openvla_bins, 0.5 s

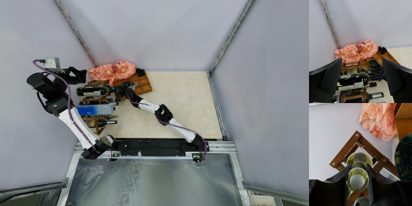R -329 -128 1009, -70 -62 36, -4 54 84, 29. L -416 -175 634, 10 -88 47, 99 8 -8, 86. Camera 973, -2 -47 -88

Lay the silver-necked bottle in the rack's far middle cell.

127 127 127 127 127 128 199 128 128 128 128 128 128 255
